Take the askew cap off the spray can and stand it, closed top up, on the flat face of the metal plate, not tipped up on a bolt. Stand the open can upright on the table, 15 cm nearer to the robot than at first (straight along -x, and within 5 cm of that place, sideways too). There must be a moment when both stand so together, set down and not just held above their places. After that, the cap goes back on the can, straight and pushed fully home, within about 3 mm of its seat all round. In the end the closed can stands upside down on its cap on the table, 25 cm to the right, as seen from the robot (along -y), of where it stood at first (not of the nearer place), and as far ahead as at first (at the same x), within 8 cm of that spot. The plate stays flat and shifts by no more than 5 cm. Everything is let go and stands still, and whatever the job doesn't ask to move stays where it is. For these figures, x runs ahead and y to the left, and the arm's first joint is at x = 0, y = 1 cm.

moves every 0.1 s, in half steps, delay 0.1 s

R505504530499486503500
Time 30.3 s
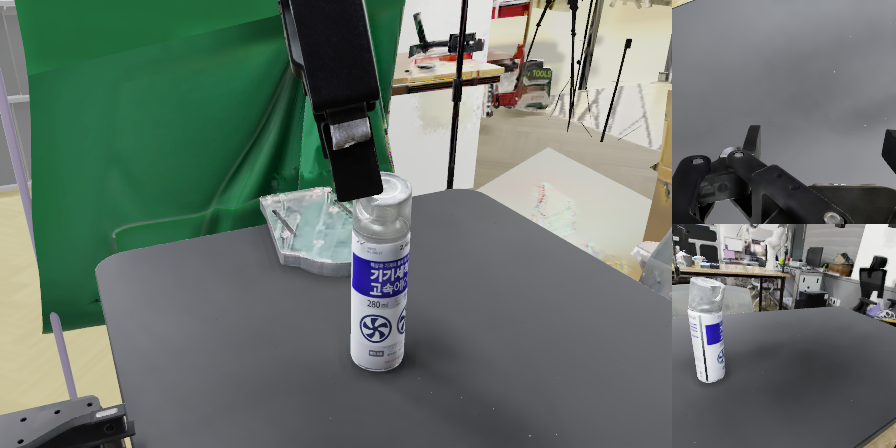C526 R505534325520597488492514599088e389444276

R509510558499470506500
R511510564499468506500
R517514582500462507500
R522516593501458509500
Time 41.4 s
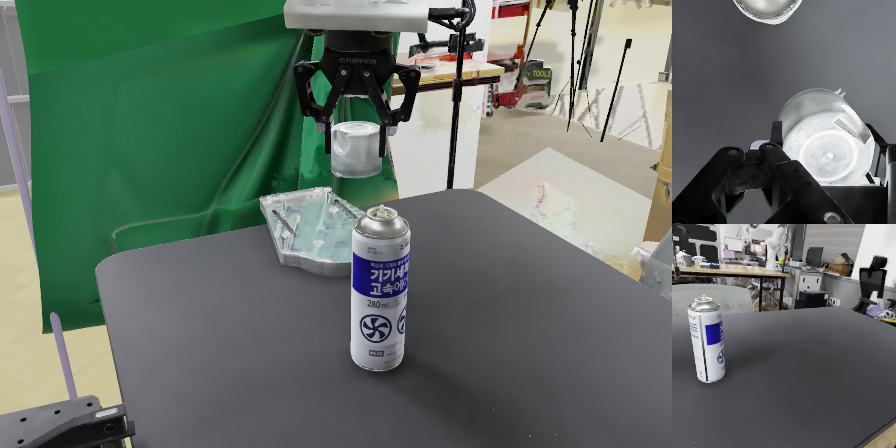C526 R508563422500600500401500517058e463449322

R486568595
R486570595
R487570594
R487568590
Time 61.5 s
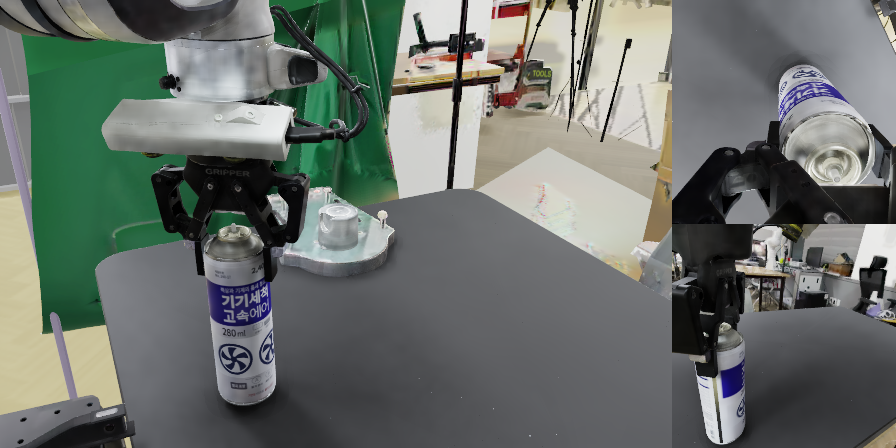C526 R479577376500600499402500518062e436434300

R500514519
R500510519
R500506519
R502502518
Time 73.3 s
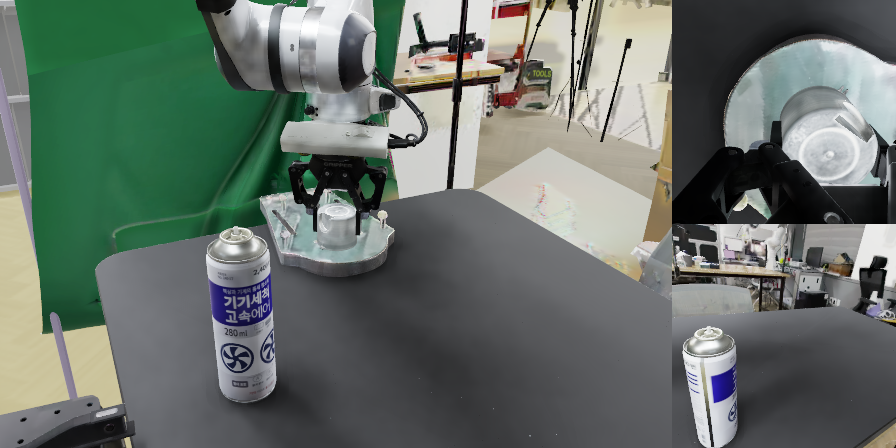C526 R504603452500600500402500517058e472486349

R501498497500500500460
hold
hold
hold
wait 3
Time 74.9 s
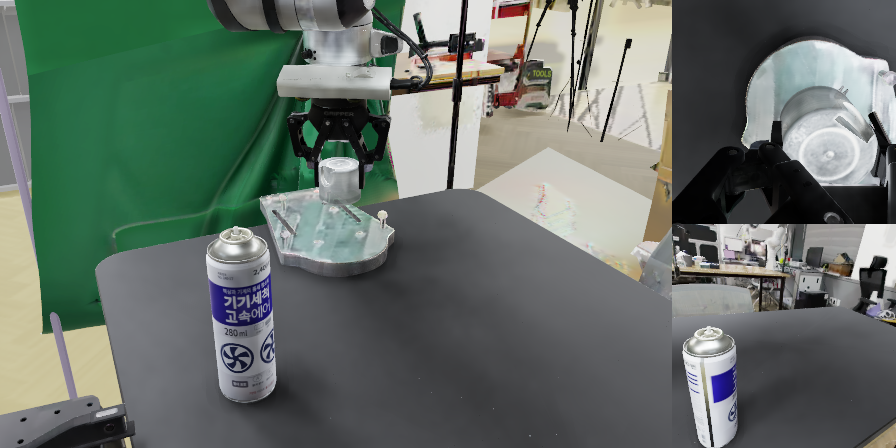C526 R503580447502600502402502517058e470470340

R449438381496500505490
R452446393
R462462427
R462462434
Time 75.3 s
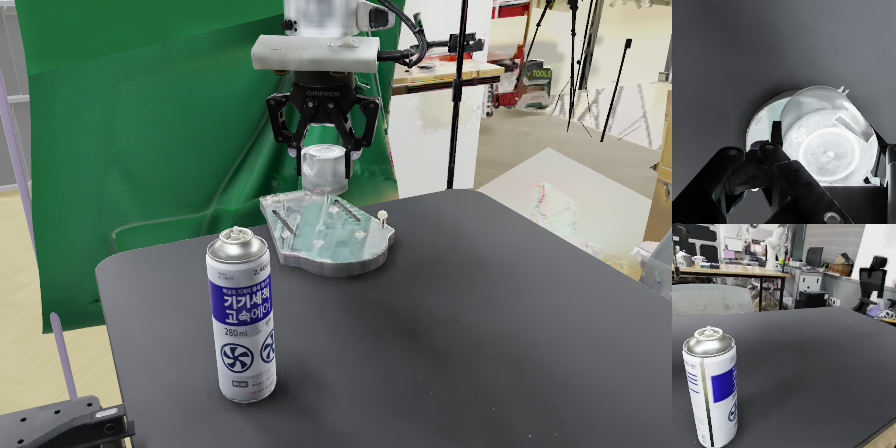C526 R498572430502600499402502519058e465455329

R463460436503496505490
R460454431503496505490
R461446425503496505490
R460442421504494502490
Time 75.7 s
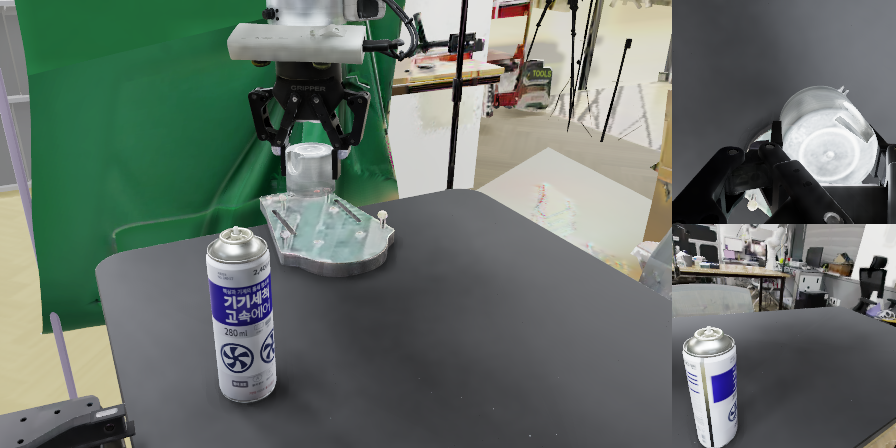C526 R494568420501600498402501520058e459447321

R460442421504494502490
R470456446504494502490
R470460446506492501490
R467462442507492503490
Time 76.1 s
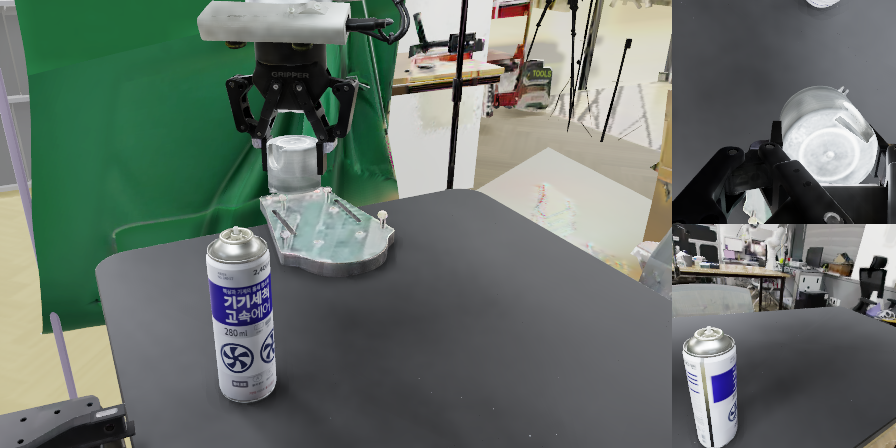C526 R491562408501600497402502521058e451440312

R464460433507492503490
R462460427507492503490
R462460422506492501490
R462464427506492501490
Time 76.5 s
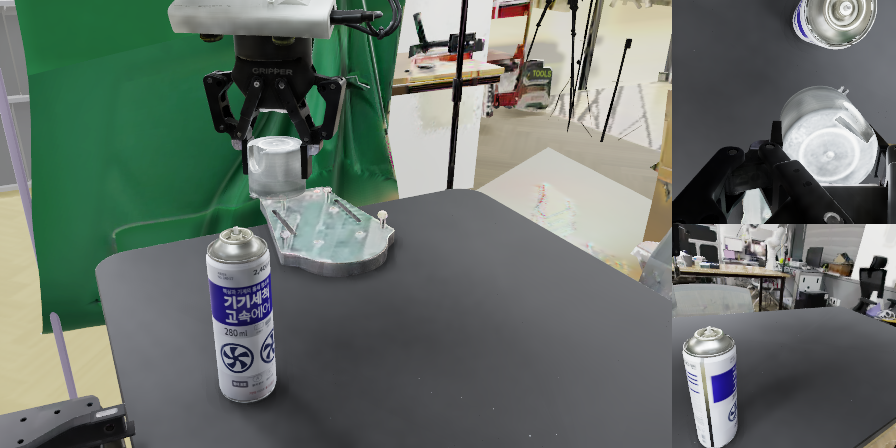C526 R486559395500600498402500521058e441436304

R470470450506492501490
R474476460506492501490
R476480470506492501490
R480482477506492501490
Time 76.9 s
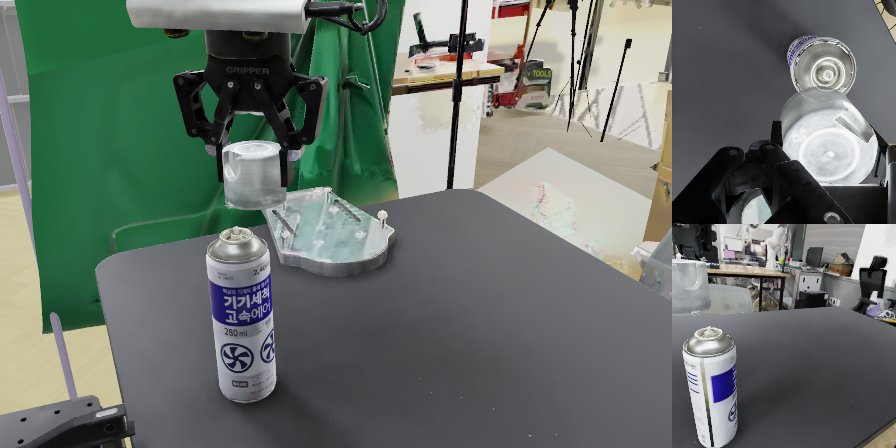C526 R483557385500600497402501521058e431433297

R483482485506492501490
R486482493508492502490
R486482500508490502490
R486484504507490503490
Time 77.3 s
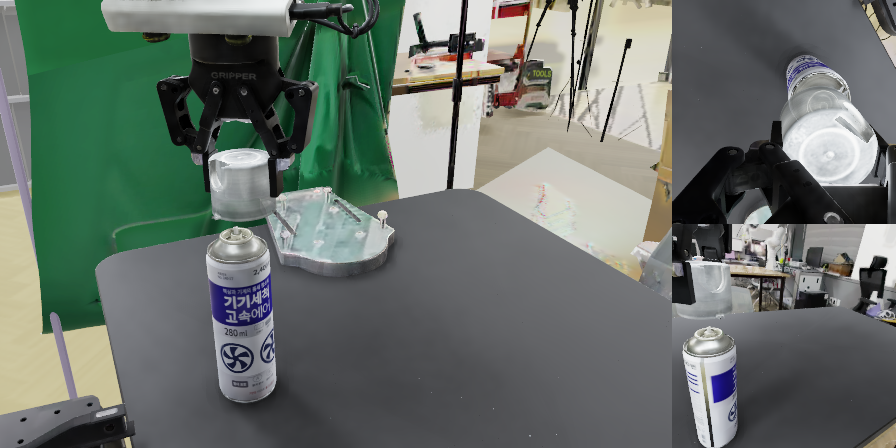C526 R481557379501600497402502521058e425433293

R485484507507490503490
R485484510507490503490
R483484511507490503490
R485482517507490503490
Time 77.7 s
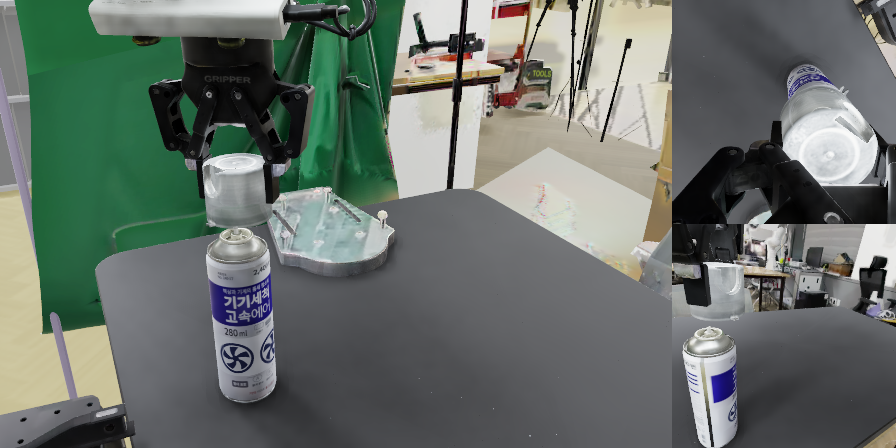C526 R481557376502600497402502521058e423433291

R486482523508490505490
R487484528508490505490
R486484530508490505490
R487486532506490506490
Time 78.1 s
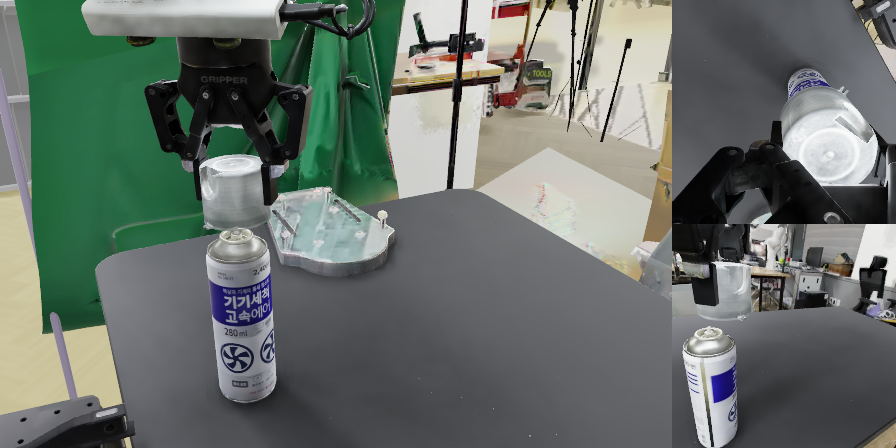C526 R481557374502600497402502521058e421433290

R486486533506490506490
R491486530505492504490
R495488525504496502490
R498494516
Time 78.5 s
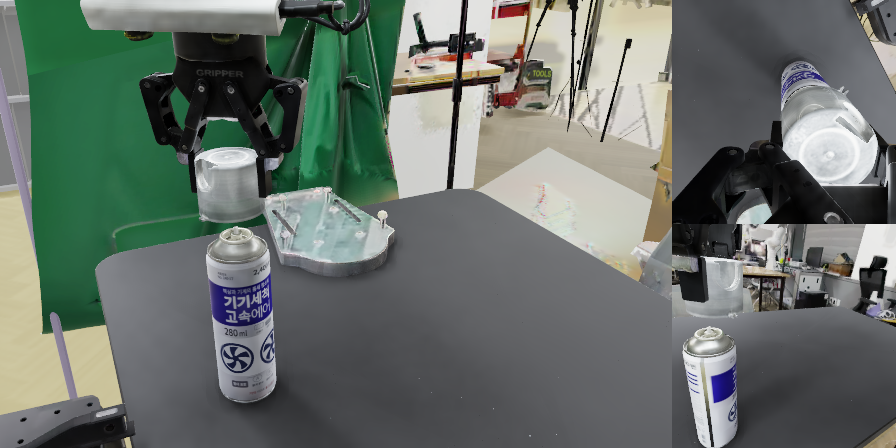C526 R479555378501600500402501518058e421433289

R500500507
hold
R500504500
R500504500
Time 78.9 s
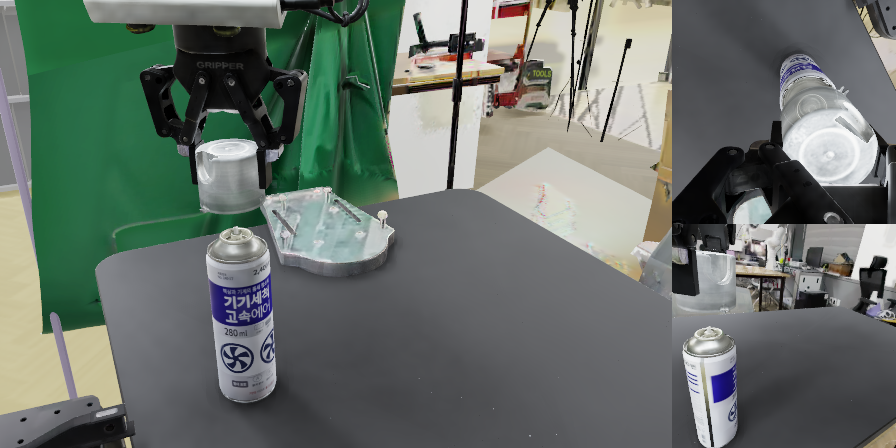C526 R479554379501600501402500517058e421433290

hold
hold
hold
hold
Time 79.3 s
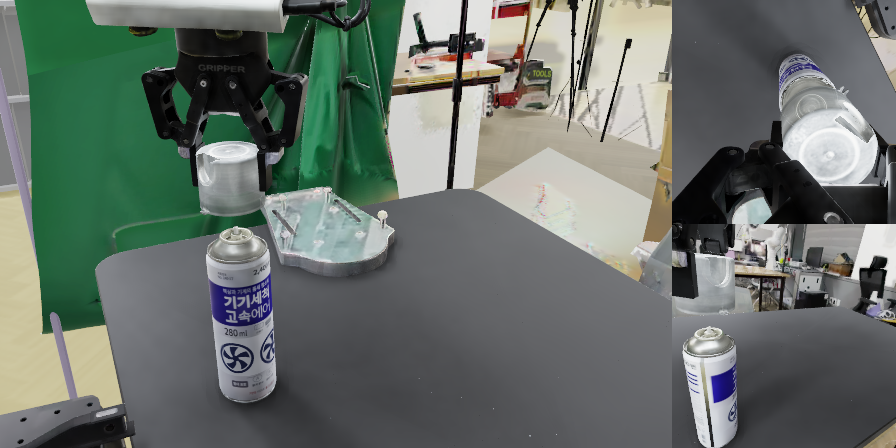C526 R479555379500600501402500517058e422433290

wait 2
R500516500
R500530500
R501540502
R502542503
R505540504
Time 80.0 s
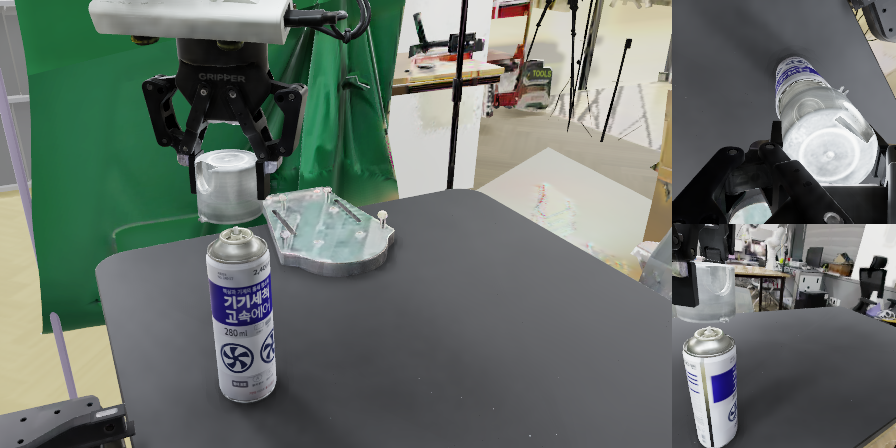C526 R478558379498600500402498517058e424433292

R506536501
R506532501501500494490
R506530501500500493490
R507528500500500493490
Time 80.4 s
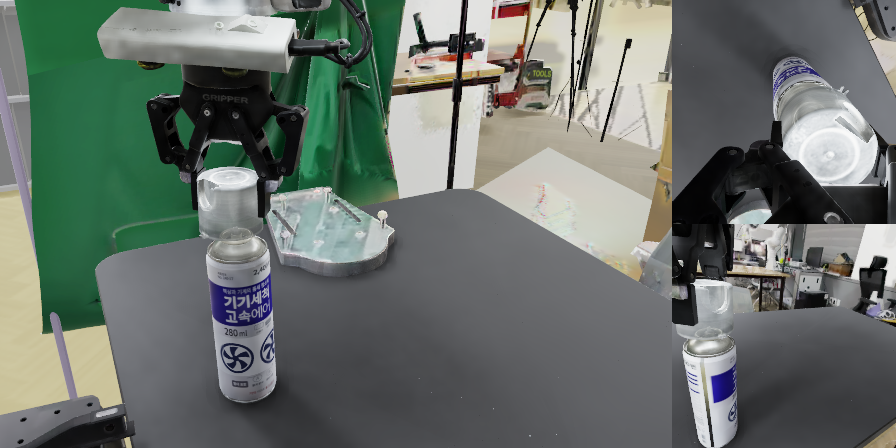C526 R478562379497600500402497517058e428433294

R507526500500500493490
R506520498502502492490
R506516498502502492490
R508510497502502492490
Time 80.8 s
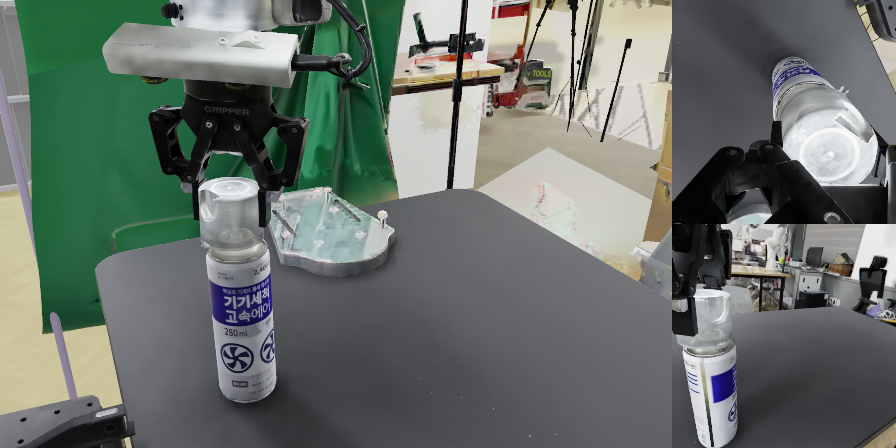C526 R478564380496600500401497516058e429433295

R508508497500504493490
R508508497500504493490
R508508497500504493490
R505508497501502494490
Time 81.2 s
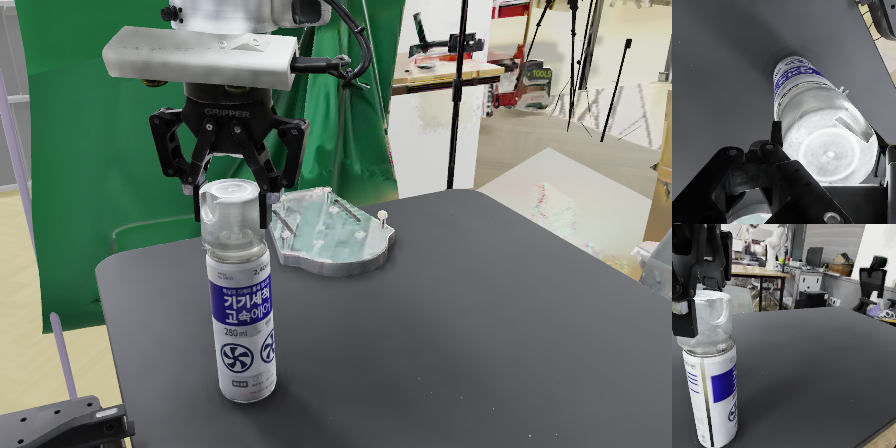C526 R479565380498600500401498517058e429433296

R502506496
R502502496
hold
hold
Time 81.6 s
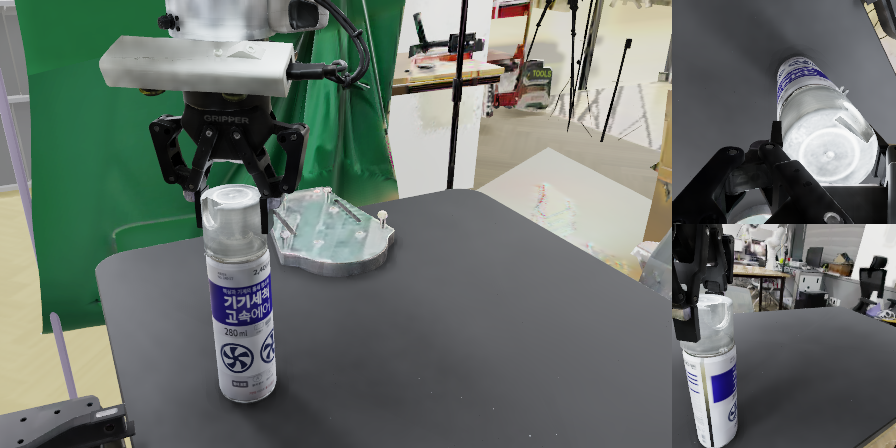C526 R479566379499600500402499517058e429433296

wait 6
R500502500
R498506501
R497510499
R499514498
R500516500
R500518500
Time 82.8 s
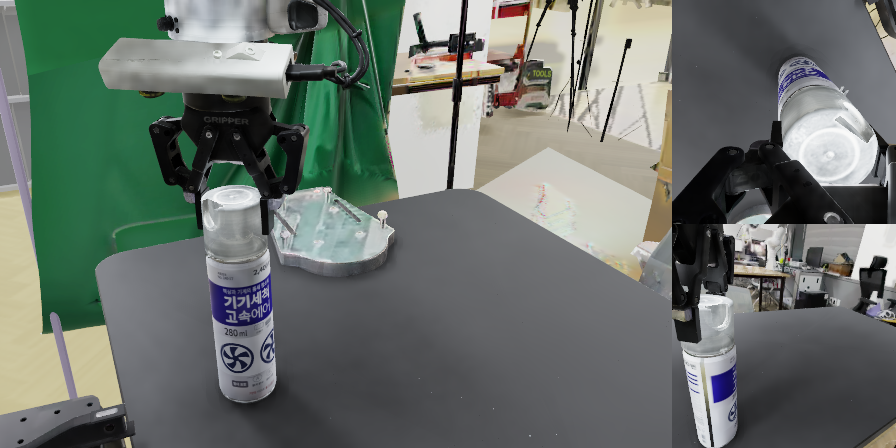C526 R479566379500600500401500517058e429433296

R499518503
R499520503
R499520503
R499520503
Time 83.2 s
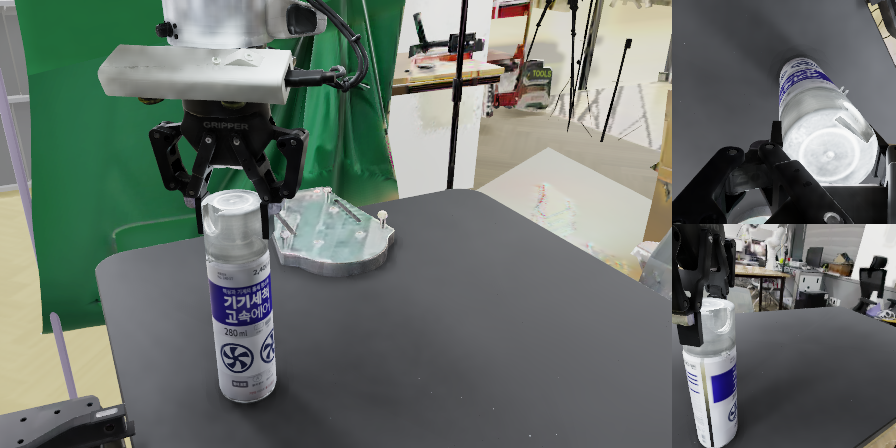C526 R479567379501600501401500517058e429433296

R499520503
R499520503
R498520501
R498520501
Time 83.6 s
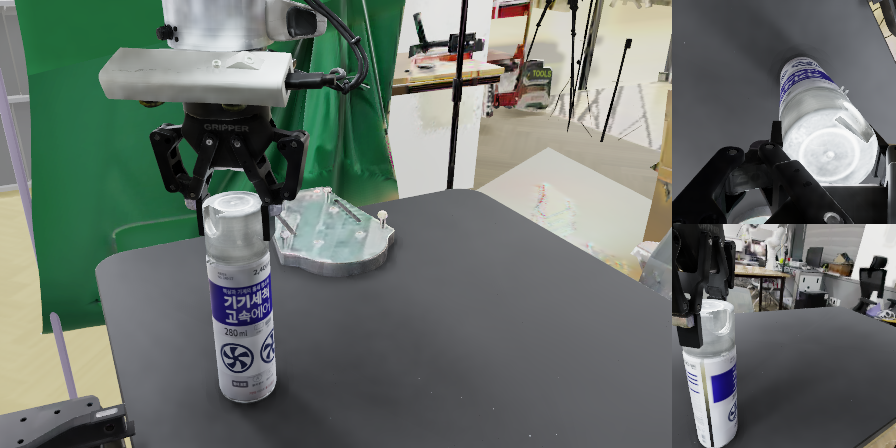C526 R479568379501600501401501517058e430433296

R498520501
R498520501
R498520501
R498518501
R498514501
R497510499
R497510499
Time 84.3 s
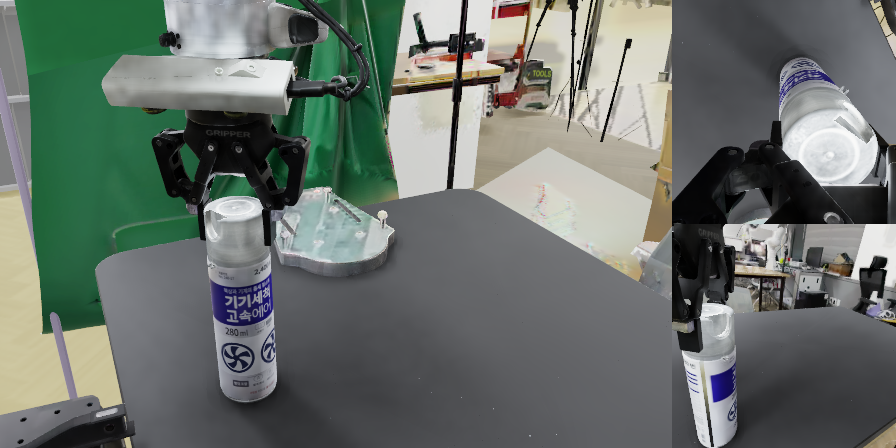C526 R479569379500600501401500517058e431434297

R497510499
R497510499
R497510499
R497510499
R497510499
R497510499
R497510499
R497510499
R498504501498500501530
R500500500498500501530
R500498500498500501530
R503492501500500500524
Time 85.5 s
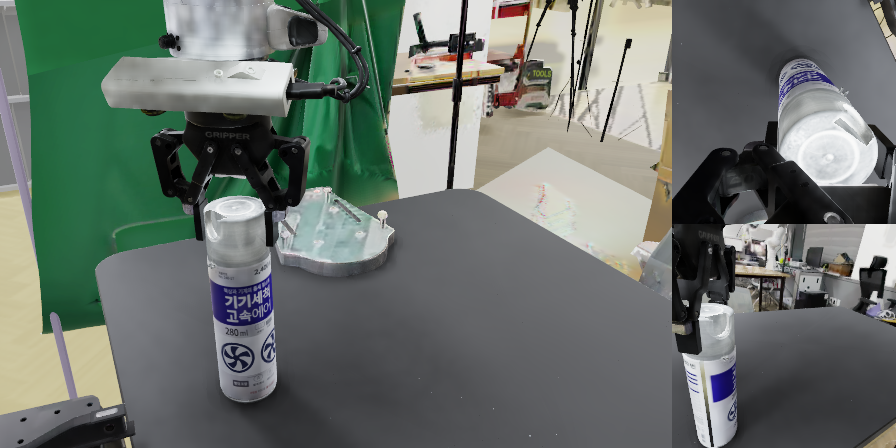C526 R479570379500600500401500517073e432434297

R503468505487492502515
R503444508471486502505
R501438516459480503500
R500442526454478503500
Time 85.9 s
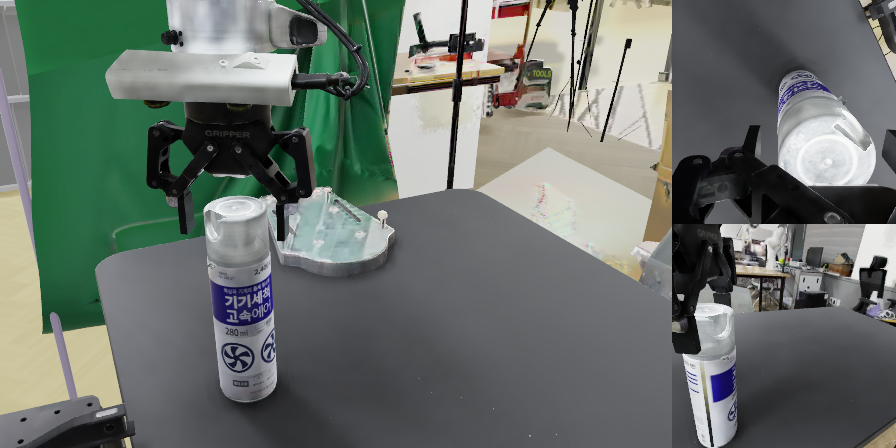C526 R479567378500599489401501511088e434434300

R500458533452478503500
R500474536450480504500
R497486540447480503500
R494492542447480503500
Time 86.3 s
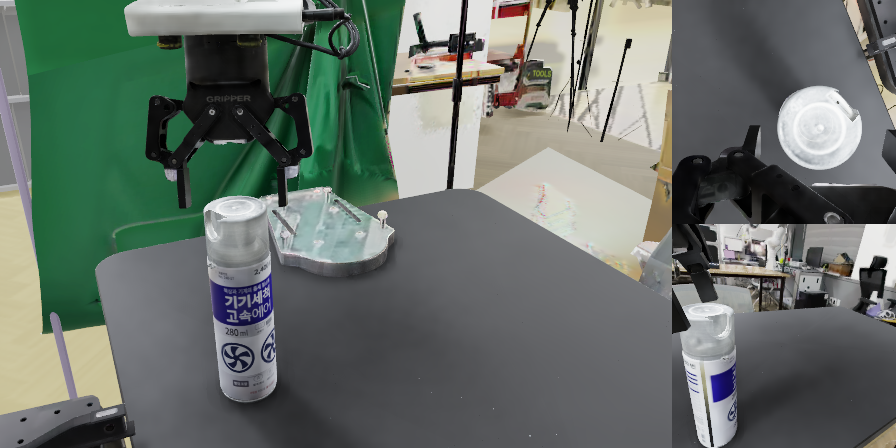C526 R479563380504594465400503498088e443438308

R492496543448480500500
R491498541447480499500
R491502537447480496500
R491504534446480494500
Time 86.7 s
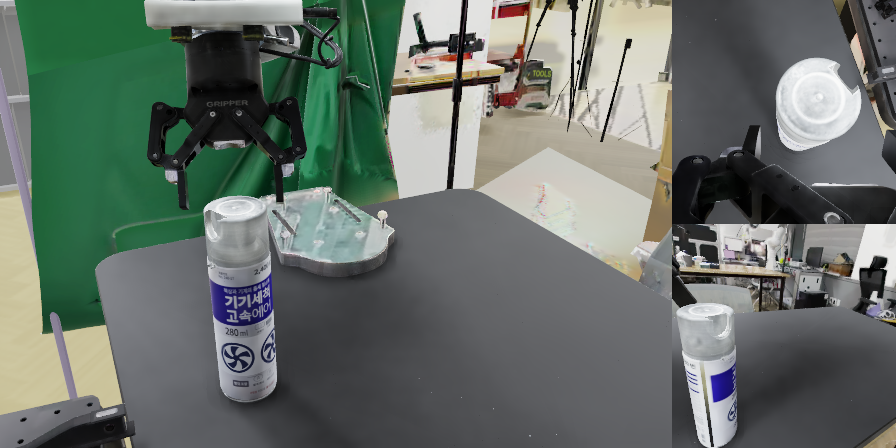C526 R477565385511582444401502484088e455447322

R494508530446480490500
R496510527446480487500
R494514523447480484500
R493514519446480483500
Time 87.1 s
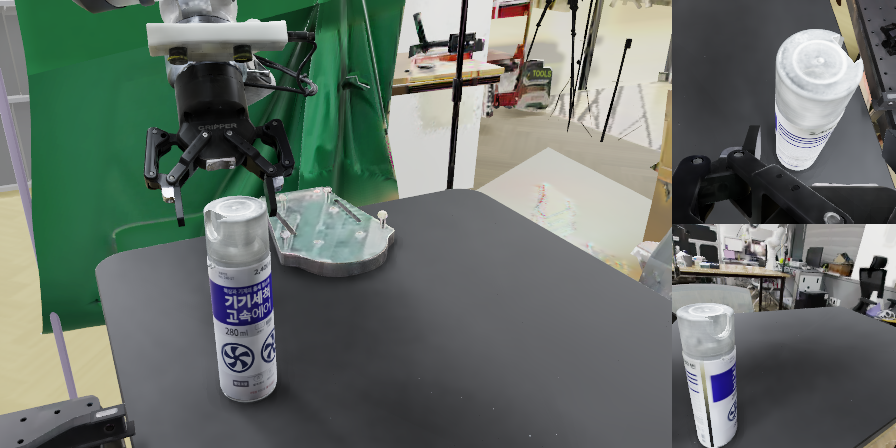C526 R476571387523565427404501471088e459461338

R492516517448482482500
R491516515448482479500
R493516514448480479500
R493514514449480476500
